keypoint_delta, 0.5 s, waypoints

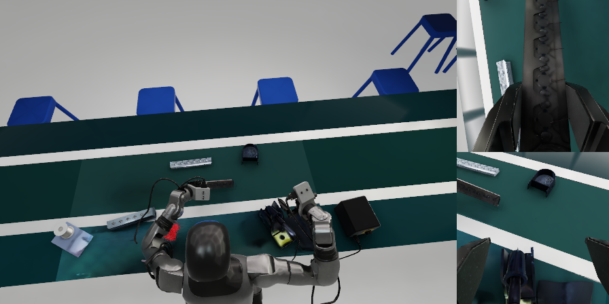R 203 889 350, -38 57 73, 89 2 46, 82. L -137 1061 461, 41 71 57, -5 64 -77, 35. Camera 1153, -1 86 51, 100 2 0

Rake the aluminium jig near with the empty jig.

R500500500 L503467536464460569472500507
